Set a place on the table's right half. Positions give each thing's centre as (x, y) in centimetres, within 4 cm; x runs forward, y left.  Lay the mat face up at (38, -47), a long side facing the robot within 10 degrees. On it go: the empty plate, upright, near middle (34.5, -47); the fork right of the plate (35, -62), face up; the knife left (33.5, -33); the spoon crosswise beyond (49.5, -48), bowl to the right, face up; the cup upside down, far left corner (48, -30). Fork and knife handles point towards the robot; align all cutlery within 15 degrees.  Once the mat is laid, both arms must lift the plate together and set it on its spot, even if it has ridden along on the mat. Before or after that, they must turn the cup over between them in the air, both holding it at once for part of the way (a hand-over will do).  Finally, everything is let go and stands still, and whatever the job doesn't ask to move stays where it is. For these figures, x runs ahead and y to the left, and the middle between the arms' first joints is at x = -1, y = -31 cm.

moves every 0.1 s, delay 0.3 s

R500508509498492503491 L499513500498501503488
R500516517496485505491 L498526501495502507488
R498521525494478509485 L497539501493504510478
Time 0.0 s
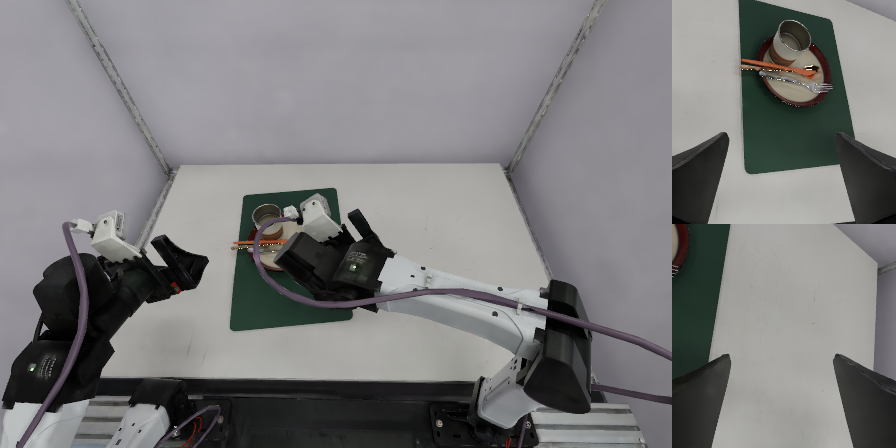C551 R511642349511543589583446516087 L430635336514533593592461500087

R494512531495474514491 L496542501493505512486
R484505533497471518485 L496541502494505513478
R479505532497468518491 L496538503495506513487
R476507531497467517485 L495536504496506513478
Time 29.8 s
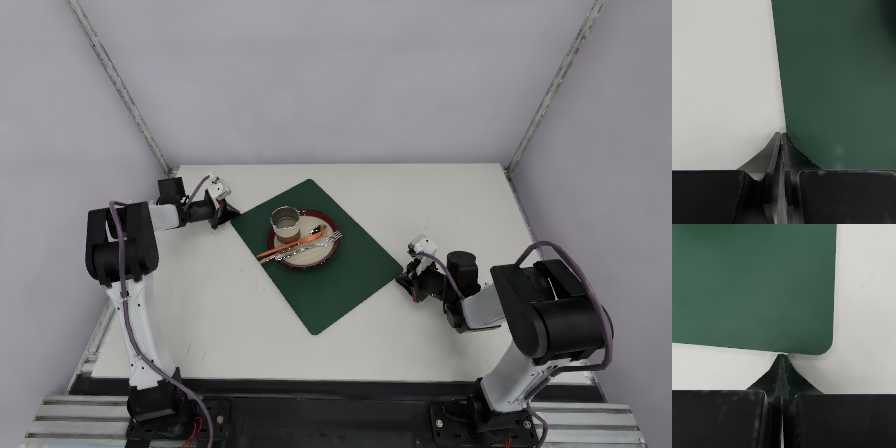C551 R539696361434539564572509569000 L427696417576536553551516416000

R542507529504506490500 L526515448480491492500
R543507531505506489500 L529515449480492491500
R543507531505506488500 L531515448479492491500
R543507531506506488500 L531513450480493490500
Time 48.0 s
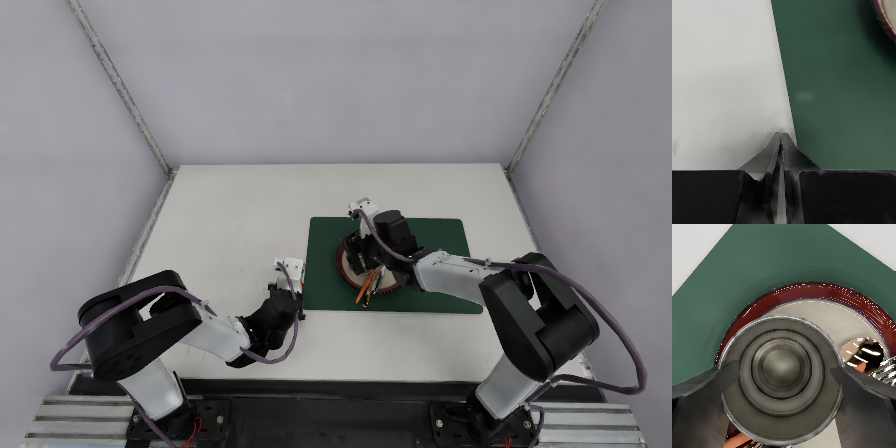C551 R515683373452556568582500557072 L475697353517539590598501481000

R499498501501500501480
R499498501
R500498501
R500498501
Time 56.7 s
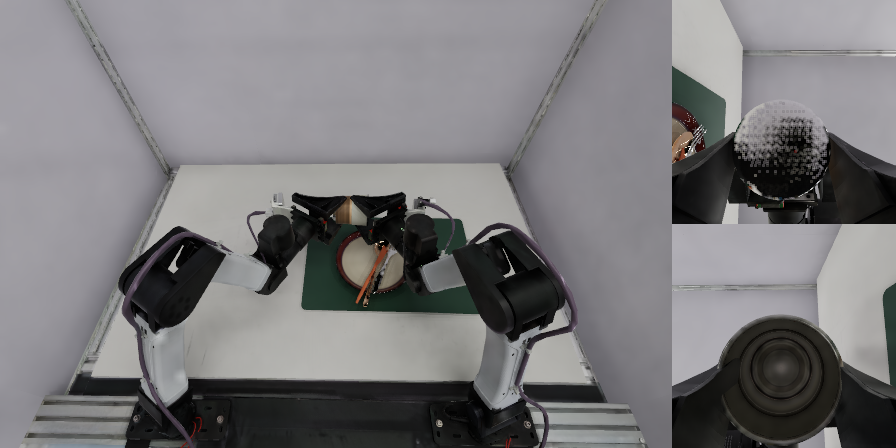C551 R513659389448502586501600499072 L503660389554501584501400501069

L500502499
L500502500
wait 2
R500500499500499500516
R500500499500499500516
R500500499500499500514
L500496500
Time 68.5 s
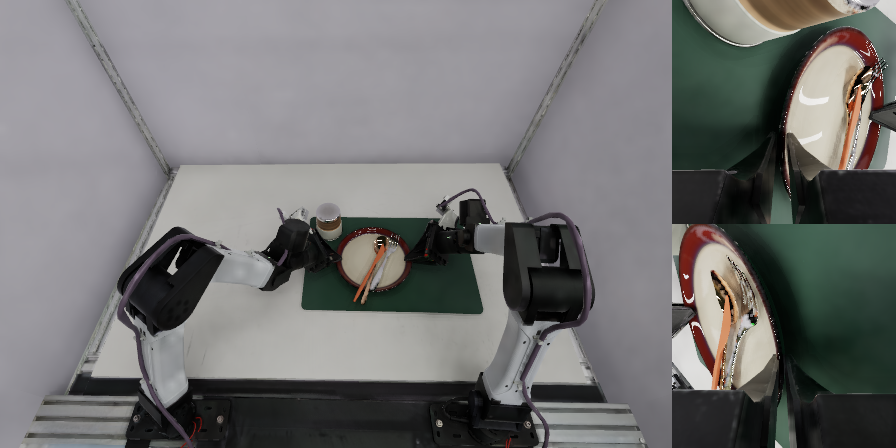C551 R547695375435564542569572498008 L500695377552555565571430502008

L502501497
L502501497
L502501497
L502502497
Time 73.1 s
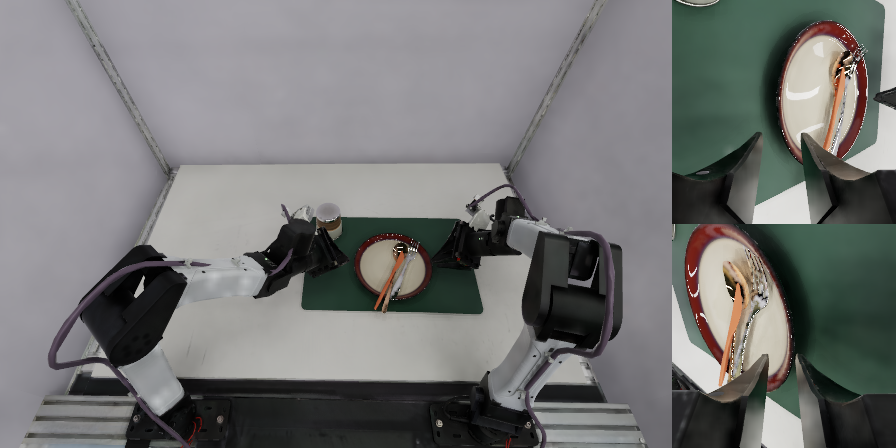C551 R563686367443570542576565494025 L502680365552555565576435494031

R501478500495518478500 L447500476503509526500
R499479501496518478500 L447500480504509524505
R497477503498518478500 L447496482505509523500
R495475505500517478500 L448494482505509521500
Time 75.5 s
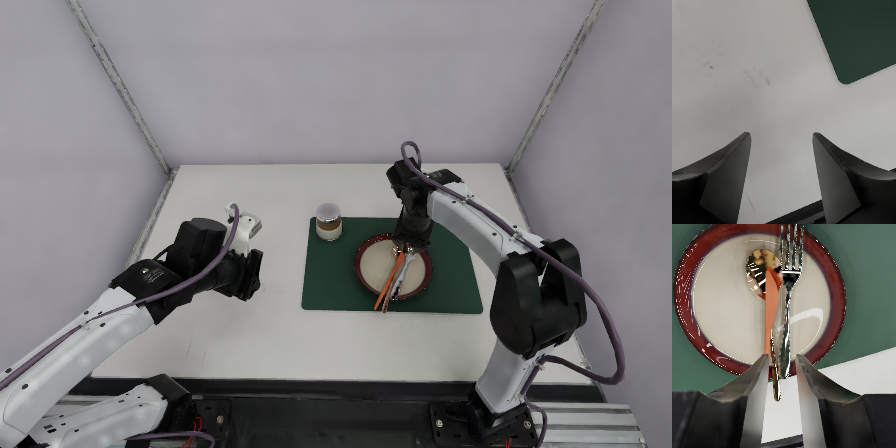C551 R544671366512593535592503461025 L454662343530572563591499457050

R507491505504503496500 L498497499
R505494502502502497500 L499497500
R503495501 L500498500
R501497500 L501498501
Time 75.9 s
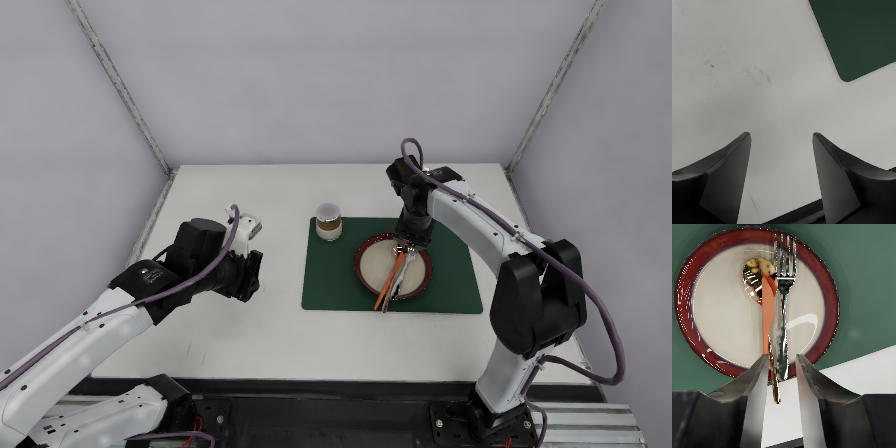C551 R545670367516592537591501458025 L453662342530572562590500457050

L501498501
L501497501
L501498501
L501498501
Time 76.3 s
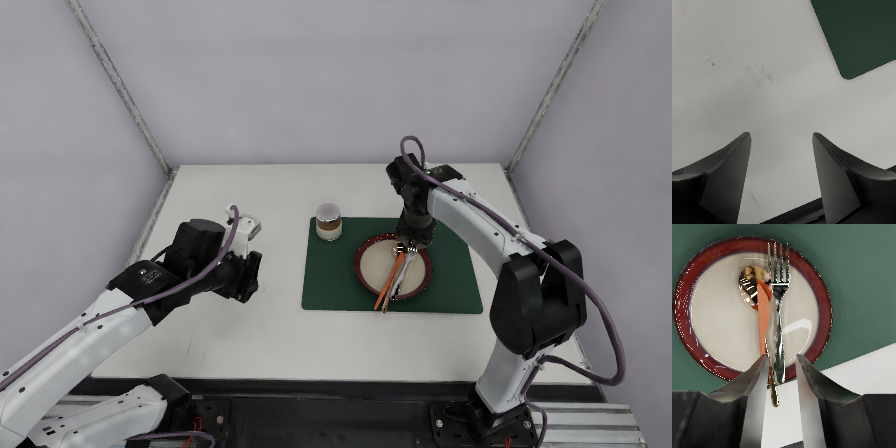C551 R547668367519591538590499457025 L453662342530573562590501456050

R498514496496500502500 L501497501
R497529492492500505500 L501498501
R497529492492499505500 L501498501
R496541490490499505500 L501498501
R495547491490499506500 L501498501
R496542494491500505500 L501498501
R498543496493500504500
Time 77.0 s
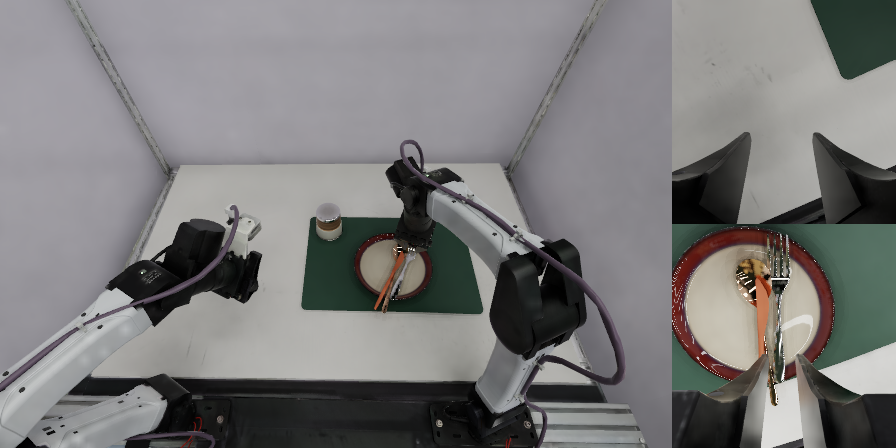C551 R546671366517592535591499457025 L453662342530573562590501456050

R498539499496500504500
R498538499497500503500
R499537499497500503500
R499533500497500503500
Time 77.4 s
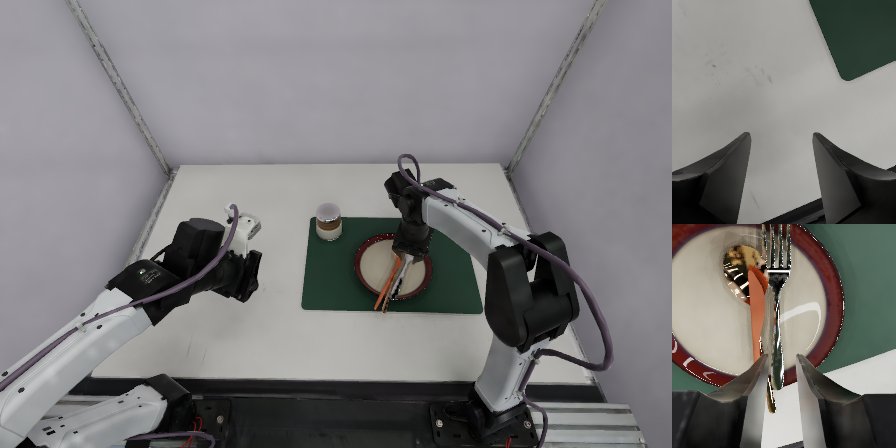C551 R545680364515594529591498458025 L453662342530572563590501456050

R500530499497500503500
R500526499497500502500
R500522498497500502500
R501522497497500502500
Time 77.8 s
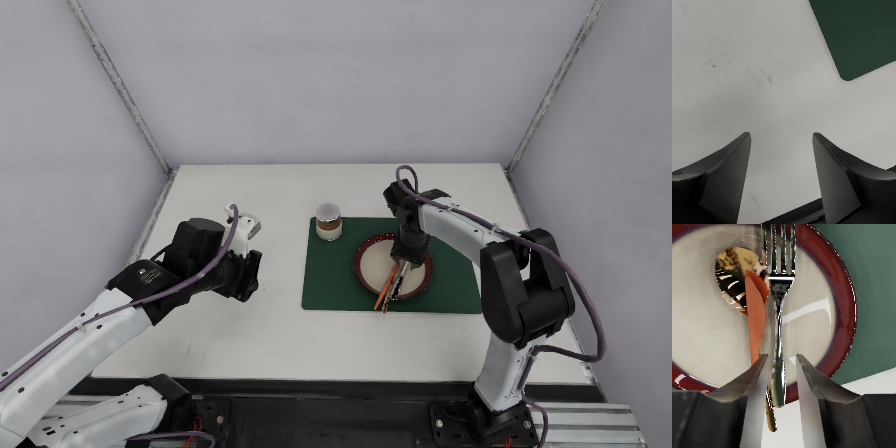C551 R545687364515595529591499458025 L453662342530572563590501456050

R501523496497500502500
R501524495496500502500
R501522495496500502500
R501521495496500502500
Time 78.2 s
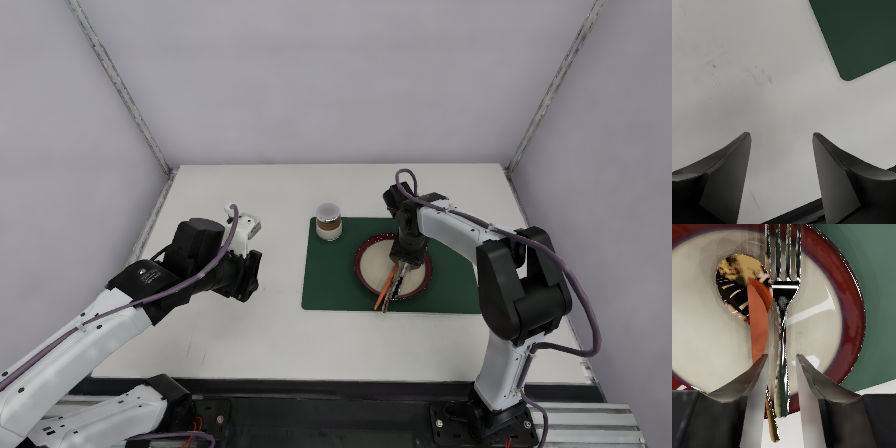C551 R545689365514594530591500458025 L453662342530572563590501456050

R502518494496500502500
R502517494496500501500
R502515494496500501500
R502515494496500501500
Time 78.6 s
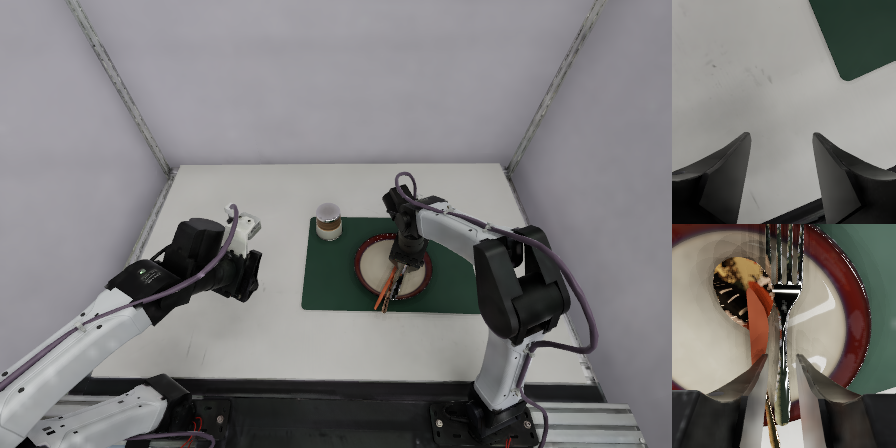C551 R544691365514594530591500458025 L453662342530572563590501456050

R502515494496500501475
R502514494496500501475
R501509496497500501484
R501507496498500501494
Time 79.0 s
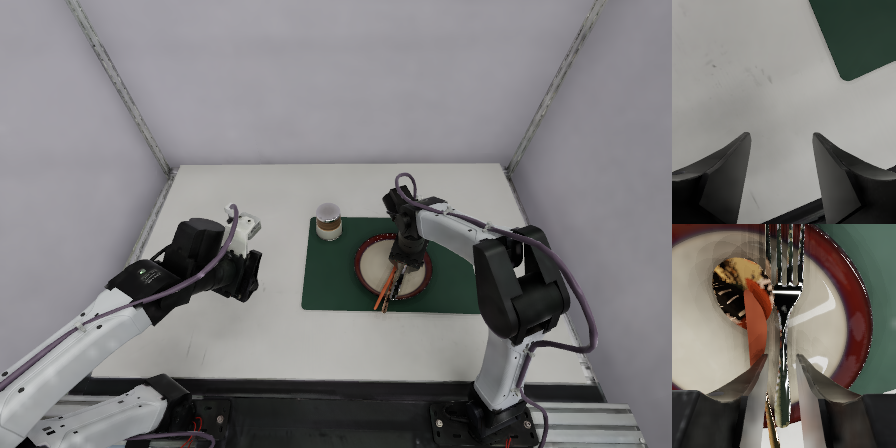C551 R545692365514595530591500458021 L453662342530572563590501456050

R501506496498500500494
R501506496498500500494
R501506496
R501506496
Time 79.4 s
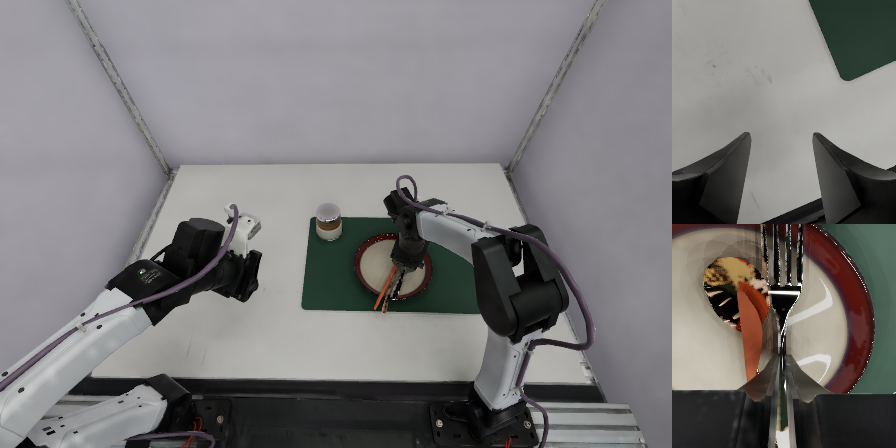C551 R545694364513595528591500458008 L453662342530572563590501456050

R501506496
R501506497
R501506496
R501506496
R501506496
R501506496
R501506496
R501506496
R501506497
R501506496
R501506496
R501500496
R501494497
R501482496
R501471496
R515461498498493499494
R528452503500487500494
R541457507502484501494
R546462507504482501494
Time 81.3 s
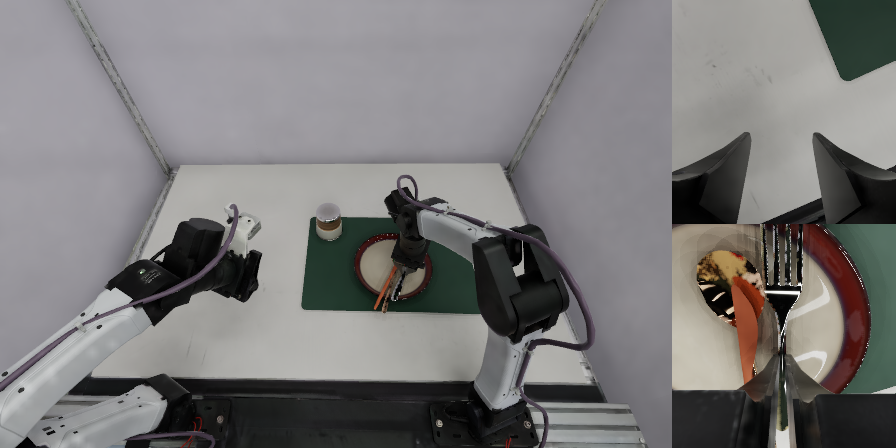C551 R545693363513596525591499458008 L453662342530572563590501456050

R540469507505481501494
R536482506504478500494
R535492506504476500494
R527495505504479500494
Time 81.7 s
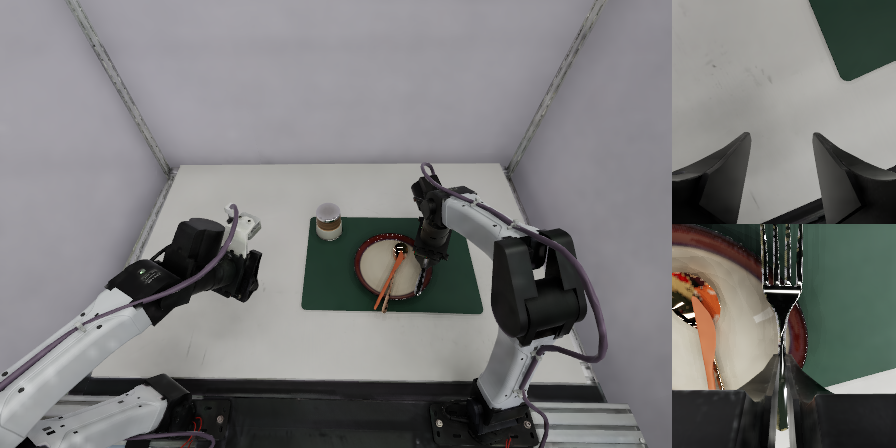C551 R558687364510597524594499465008 L453662342530572563590501456050

R522505506505478500494
R517513509506477500494
R510510509506481501494
R504513510506486501494
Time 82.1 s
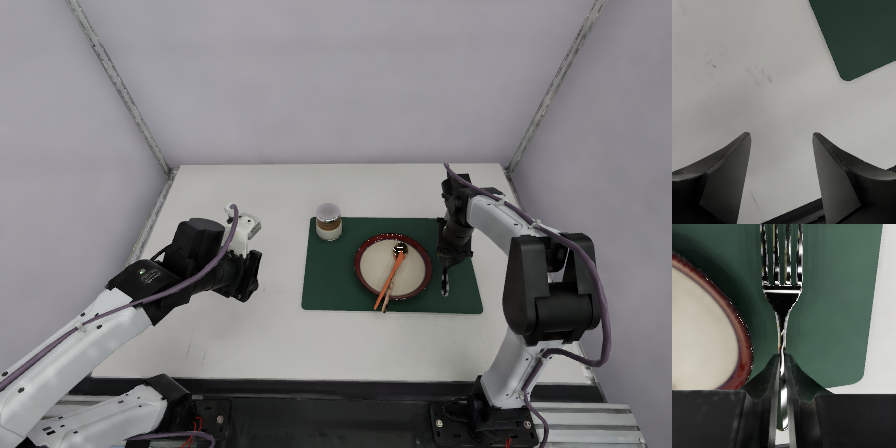C551 R570688364506597524598499480008 L453662342530572563590501456050

R500516512506492500494
R497516511506494500494
R497514509504496500494
R497505510505497500494
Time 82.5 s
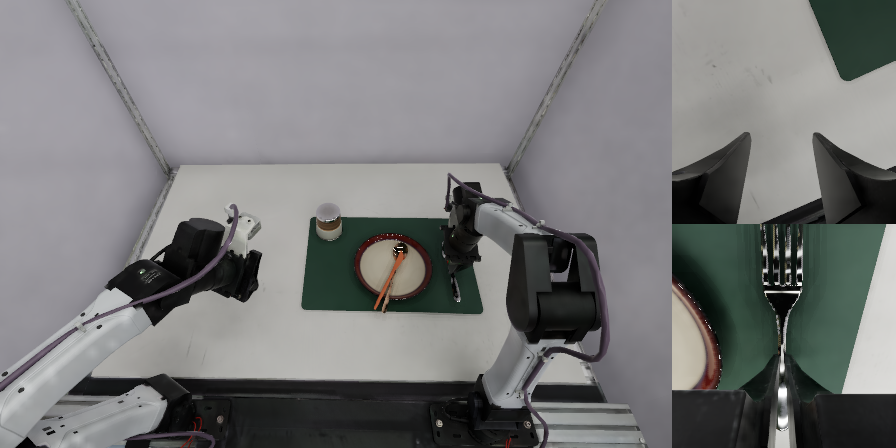C551 R574694364501597525600500495008 L453662342530572563590501456050

R496504509504498500494
R496502506502498500494
R496500505
R497500505
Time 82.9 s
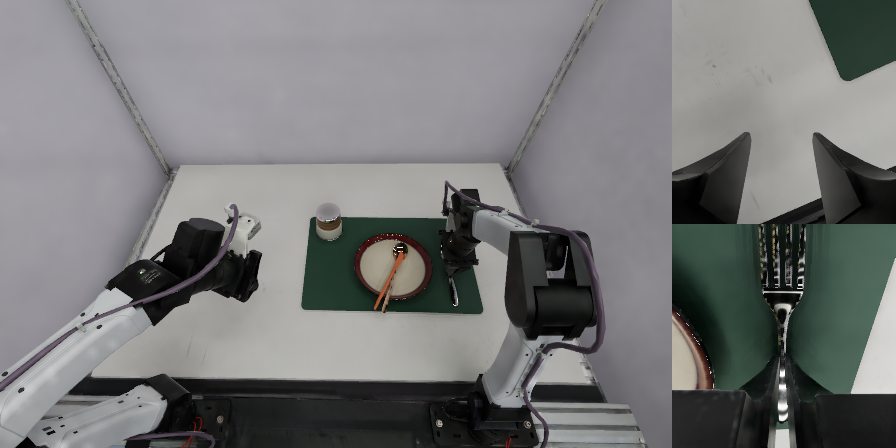C551 R574698365501596528600500497008 L453662342530572563590501456050

R497500505
R497500505502498500520
R498500505502498500520
R499500504502499500518
R503500503
R502500503
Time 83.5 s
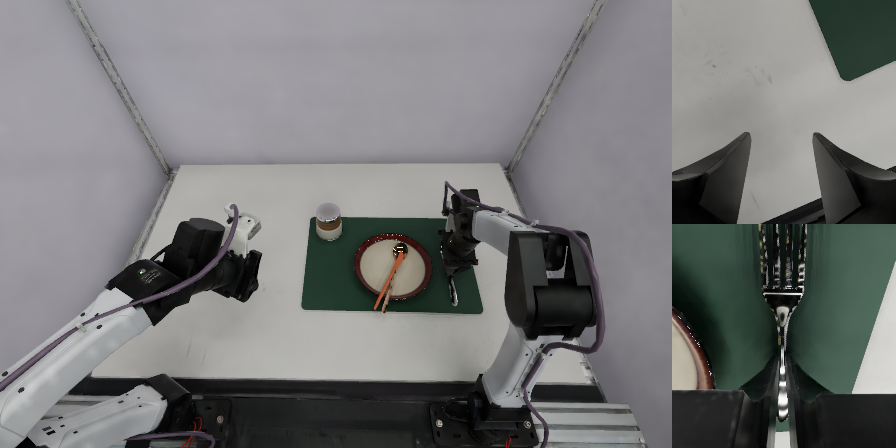C551 R573698365500596528600501497016 L453662342530572563590501456050

R502500503
R502500503
R501485503501501499500
R499470503501503499500
R493451503503508499500
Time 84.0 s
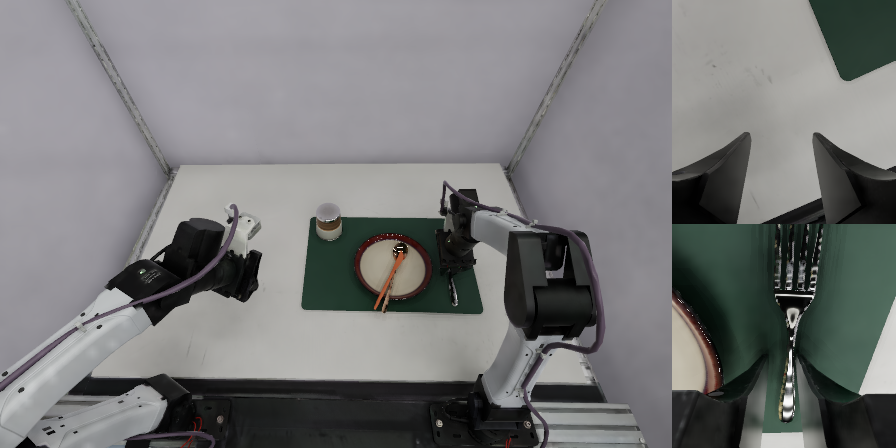C551 R573698366499596529600502499026 L453662342530572563590501456050

R487433504504513499500
R472426505507519499500
R460425503508522499500
R455439500507523499505
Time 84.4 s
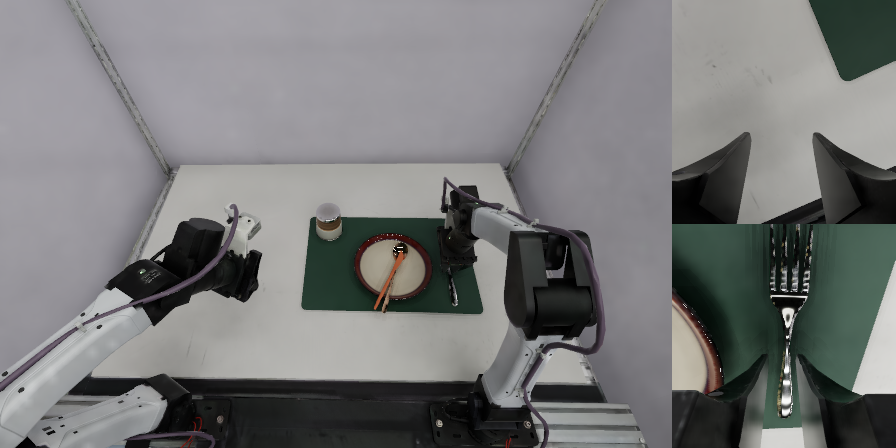C551 R573695367501596529600500496026 L453662342530572563590501456050

R456453497505524500505
R463464495504523500500
R477472495502520500500
R482478496502518499500
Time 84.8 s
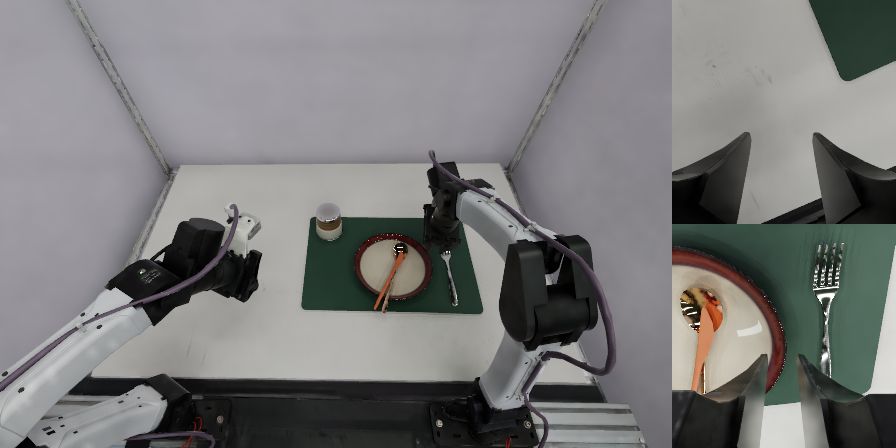C551 R560679371507593536599499484029 L453662342530572563590501456050

R485481496501516499500
R485481497501514499500
R485479497502512499500
R488479497502510499500
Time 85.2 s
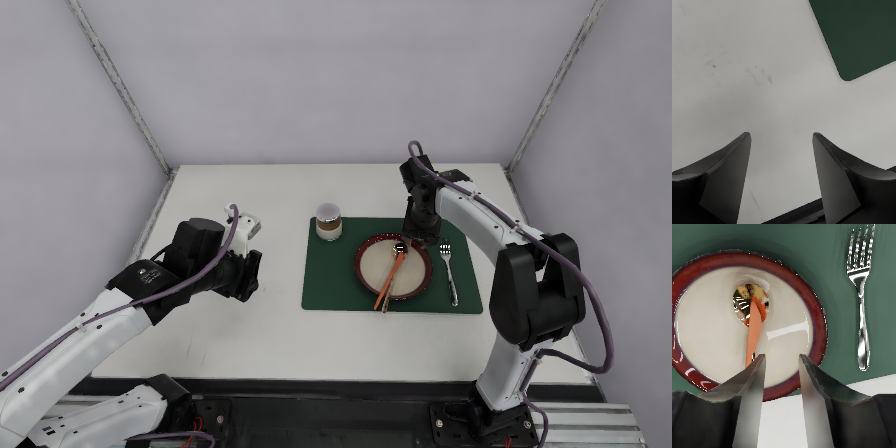C551 R550675372512592537595500470030 L453662342530572563590501456050

R492480496502509499500
R494481496502508499500
R495482496502508499500
R494482496502507499500
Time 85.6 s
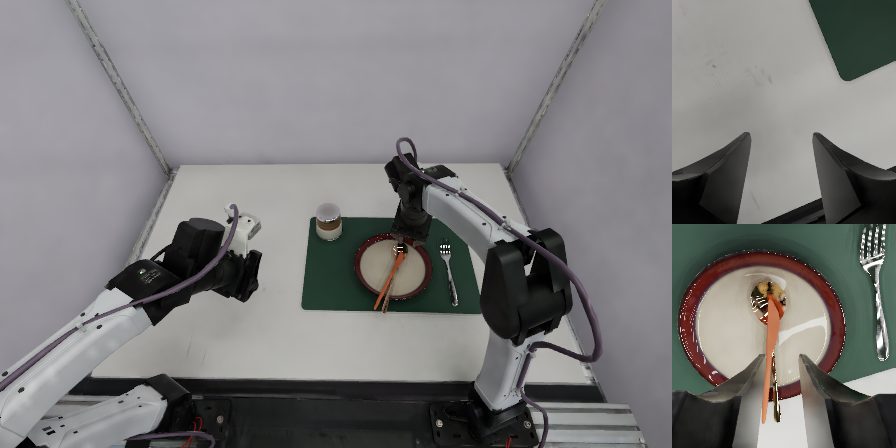C551 R545673373515592537593500463030 L453662342530572563590501456050

R494481497502507499500
R496482496502506499500
R500482496501505499500
R503483495501504499500
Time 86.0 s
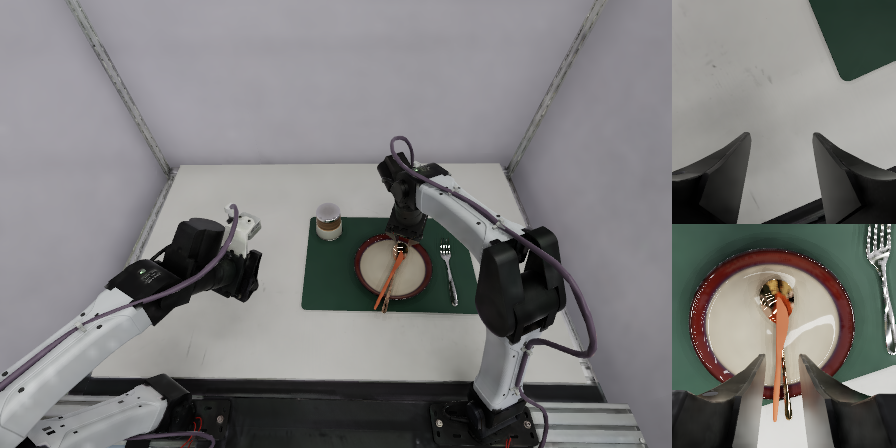C551 R542673373517591537591500459030 L453662342530572563590501456050

R503483495501504499500
R503484495501503499500
R503484495501503499500
R503485496
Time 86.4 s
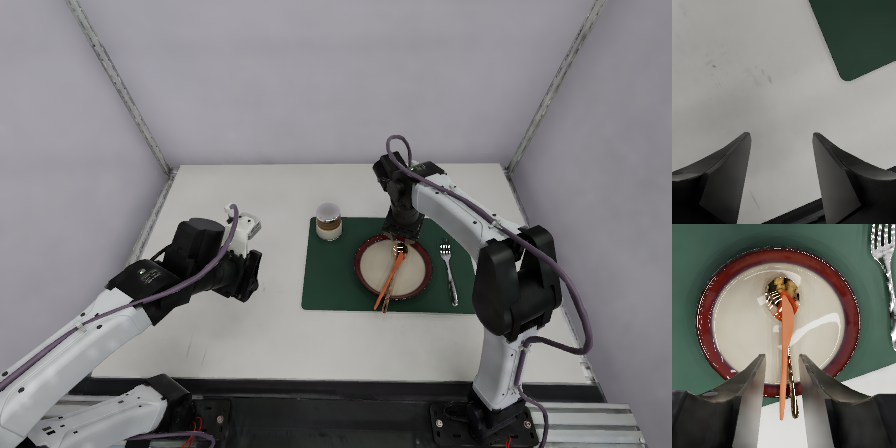C551 R541672373518591537590500457030 L453662342530572563590501456050

R502488496
R502492496
R501494497
R500494499
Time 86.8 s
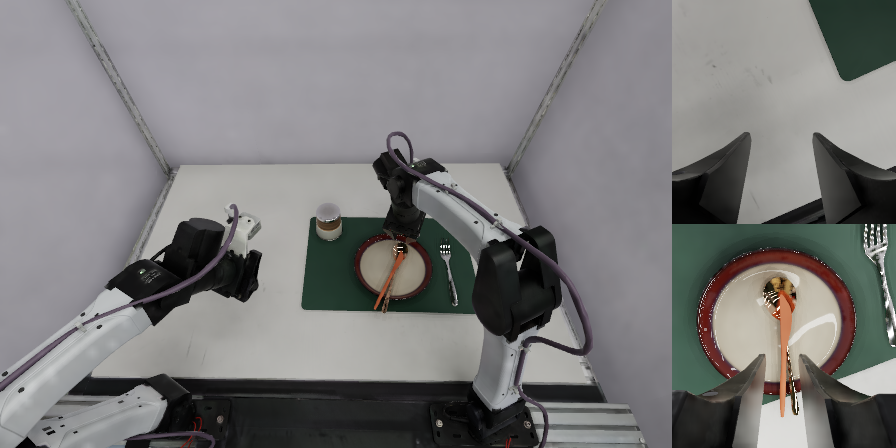C551 R541670373520591537589499455030 L453662342530572563590501456050

R499494500
R499496501
R499498501
hold
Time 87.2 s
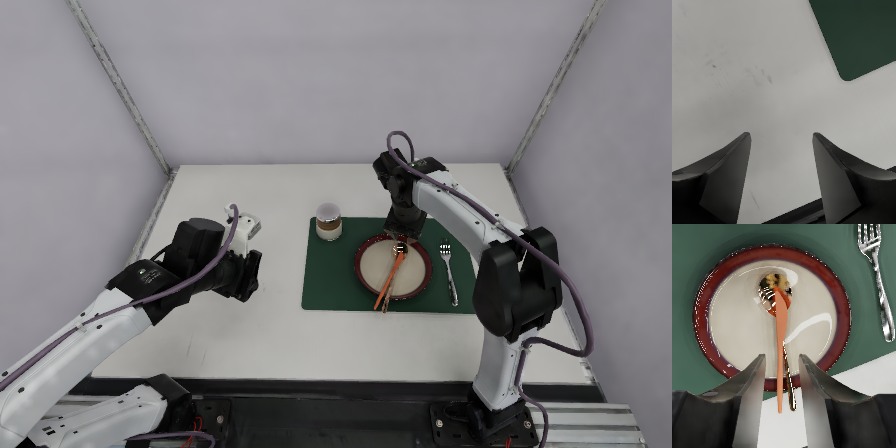C551 R542669372521591536589498455030 L453662342530572563590501456050

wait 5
R495514494
R491526487
R489538483500499500500
R490544481
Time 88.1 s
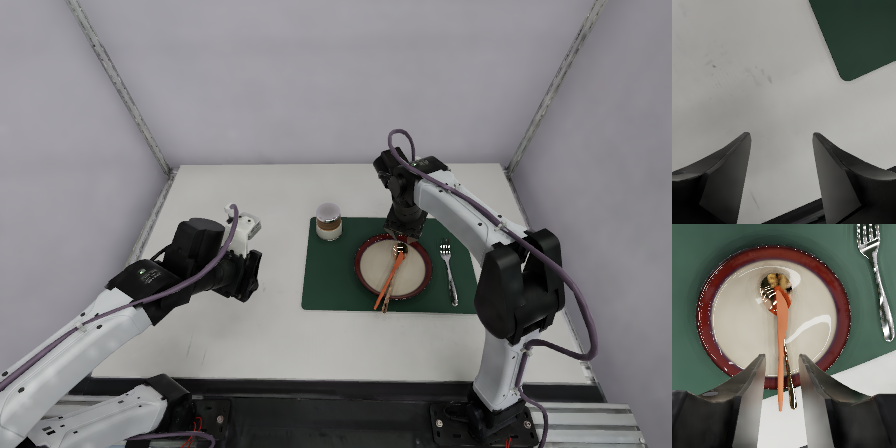C551 R542668372520591538589499455030 L453662342530572563590501456050

R494531491
R498529498
R500526503503501501500
R501528501
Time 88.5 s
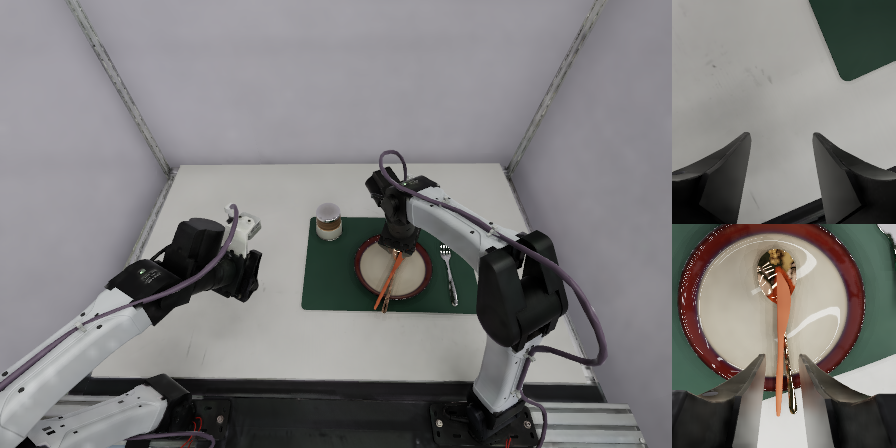C551 R538678366520591536590497457030 L453662342530572563590501456050

R502528499
R501525499
R502524499
R502524497
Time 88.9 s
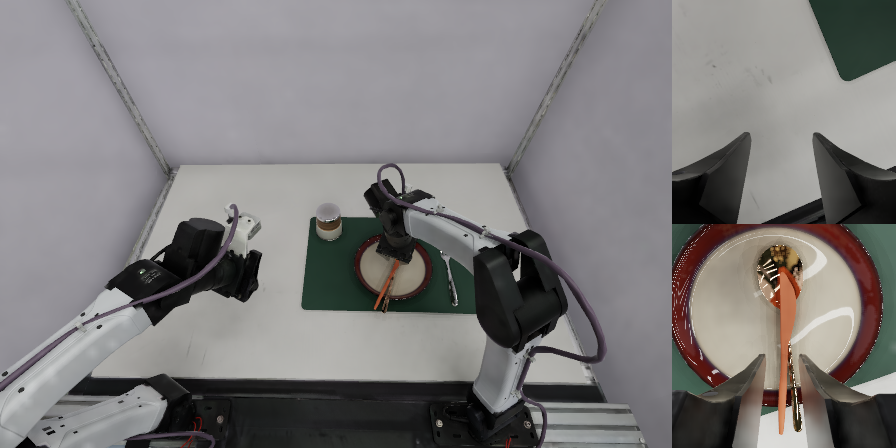C551 R538684366519590538590500457030 L453662342530572563590501456050

R503521496
R503522496497501498500
R504524495496501498500
R504526494496501498500
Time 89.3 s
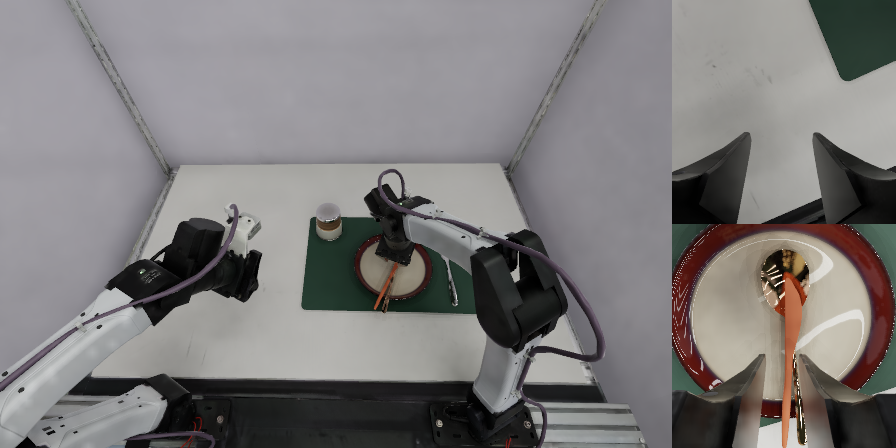C551 R537686367518590541590502457030 L453662342530572563590501456050

R505527492495501498500
R505526492495501498500
R504522493495501498500
R504520493495501498500
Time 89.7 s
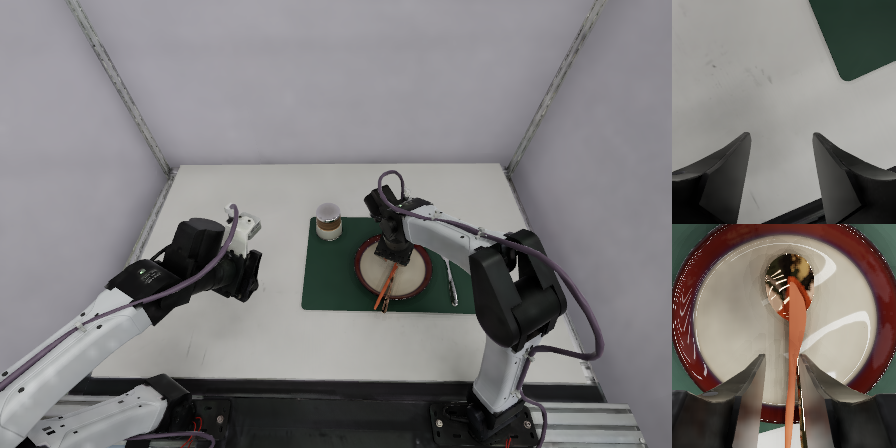C551 R537688368517589542590503457030 L453662342530572563590501456050

R505520492495501498500
R505519492495501498500
R505517492496501498470
R503511495497500498470
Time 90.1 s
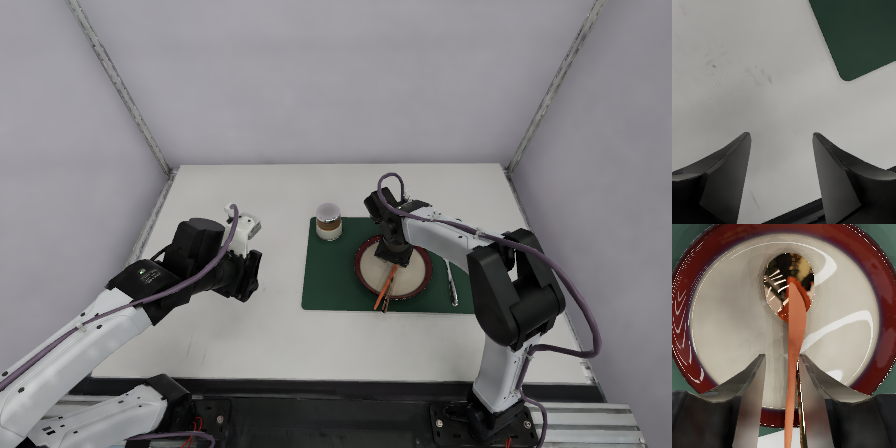C551 R537689368517589542590503457030 L453662342530572563590501456050

R502504498499500499480
R501501499500500500492
R501501499500500500492
R501501499500500500492
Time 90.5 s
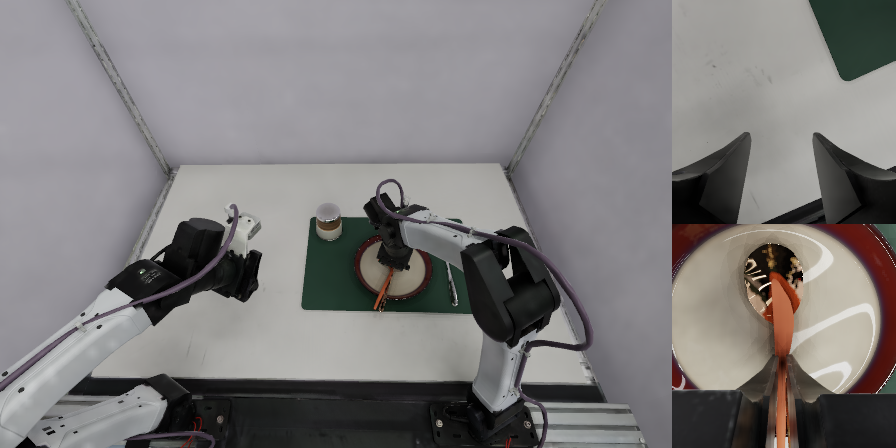C551 R538693366519590538590500456009 L453662342530572563590501456050

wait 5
R500495499
R500489499
R500477499
R501465499
R486456503499495500492
R470448510501490501492
R456455514502486501492
R450472510500484500492
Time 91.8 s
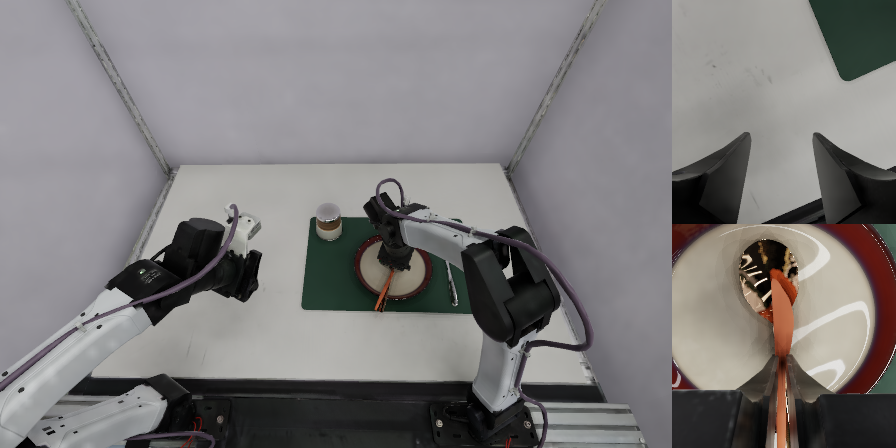C551 R538691365520591536590498456009 L453662342530572563590501456050

R458490503497486498492
R461497502496486498492
R460493506498487499492
R458489509500487501492
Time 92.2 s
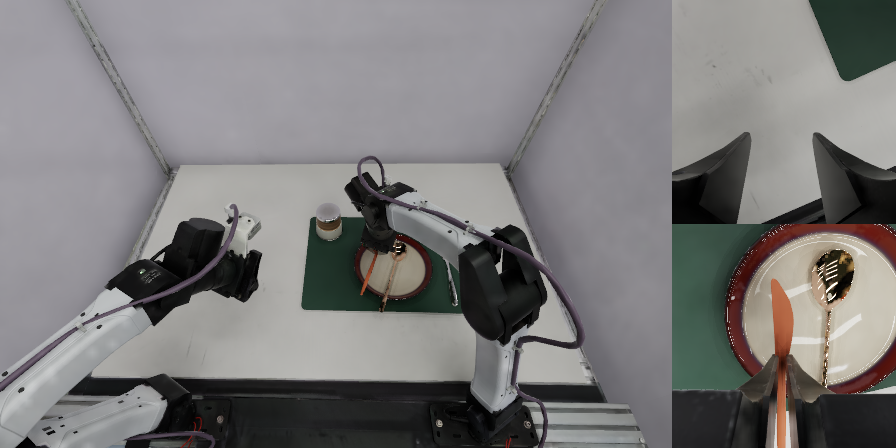C551 R525681371514590542594501466009 L453662342530572563590501456050

R456495510500485501492
R457503507499483501492
R469503505499486501492
R473511504499485502492
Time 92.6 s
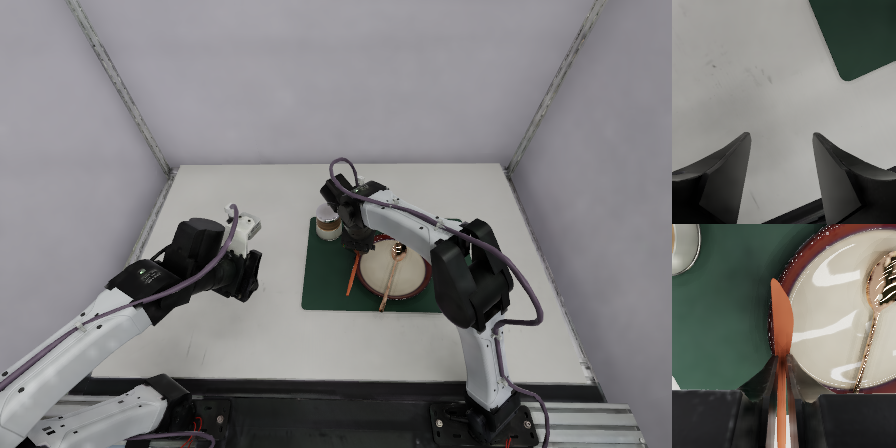C551 R514683373512590542597499476009 L453662342530572563590501456050

R473515506500484503492
R476509508502486504492
R480516505501489504492
R486519502501492503492
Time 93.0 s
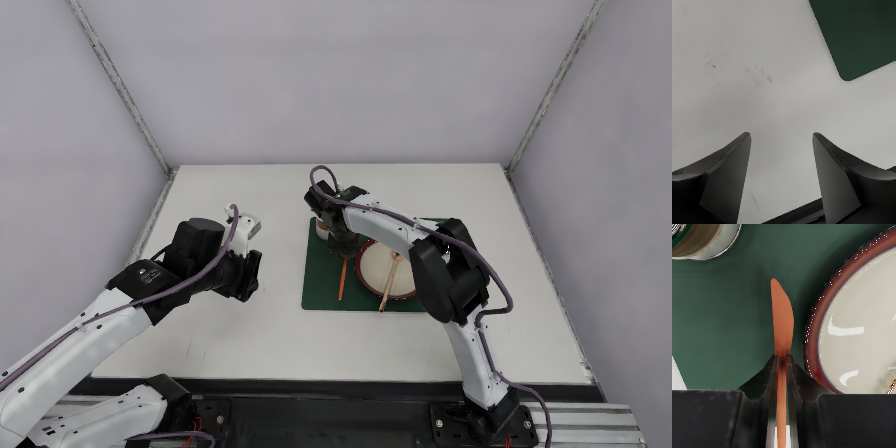C551 R507688373509591541599496487009 L453662342530572563590501456050

R490517501501495503492
R491515501500496503492
R490508502500496503492
R490502502501496504492
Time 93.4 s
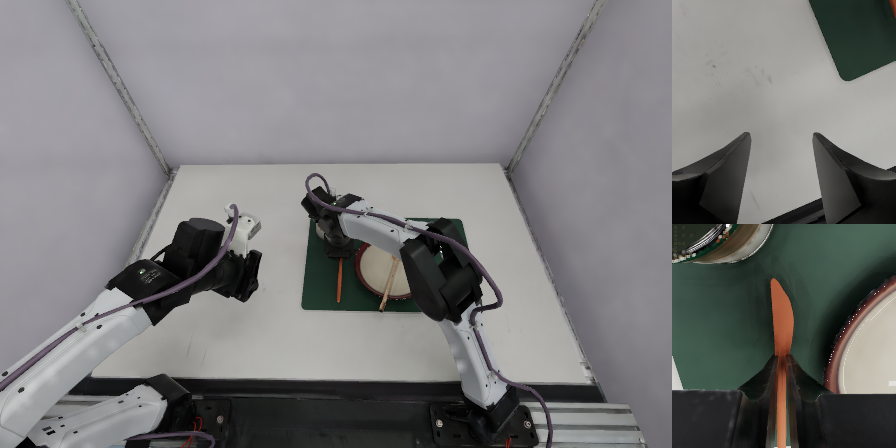C551 R504695375505591542600497495009 L453662342530572563590501456050

R491501500500496503492
R492501499499496503492
R492501499499497503492
R492501499499497503492
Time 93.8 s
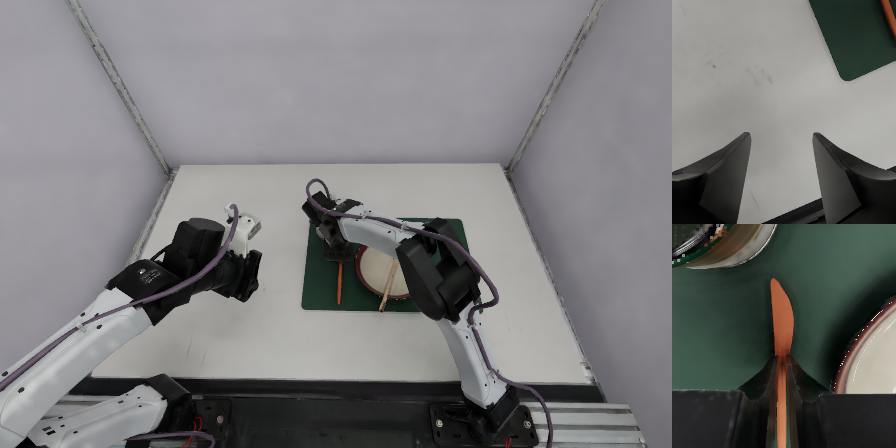C551 R503698375504590543600497495009 L453662342530572563590501456050

R492501499499497503518
R493501498499497502518
R495501498499498502517
R497501498
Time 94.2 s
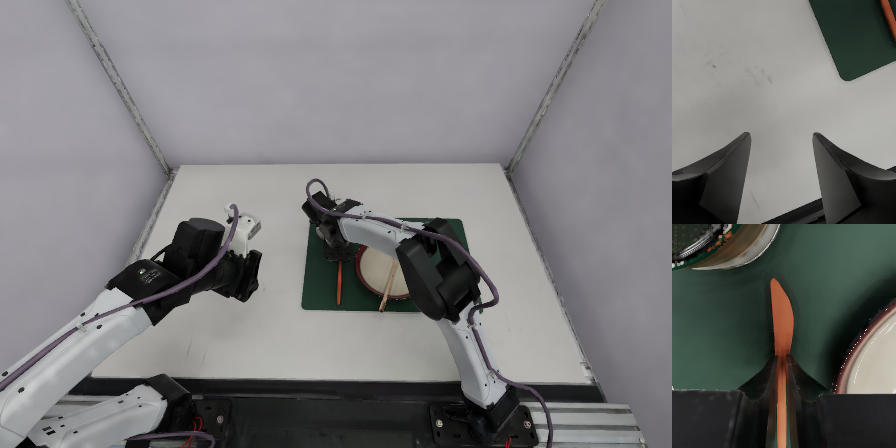C551 R503698375504590543600498496009 L453662342530572563590501456050

R498501497
R498501497
R499501497
R501487497
